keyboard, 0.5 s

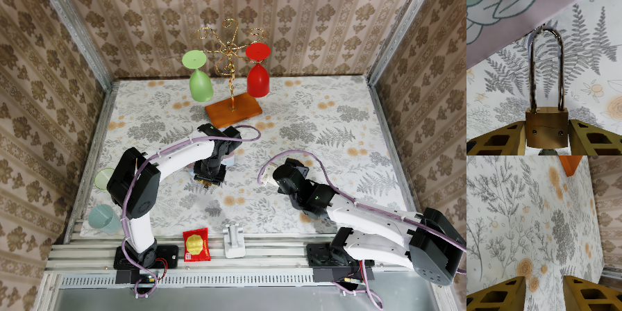R 154 819 421, -6 56 83, 28 -79 55, 25. L -108 869 395, -18 98 -4, 96 17 -22, 28. Camera 938, -2 87 49, 100 3 0

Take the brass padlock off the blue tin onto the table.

R> d41 r1 w14 k2 e1 j4 L> a5 f3 s1 i5 e8 j6 x28
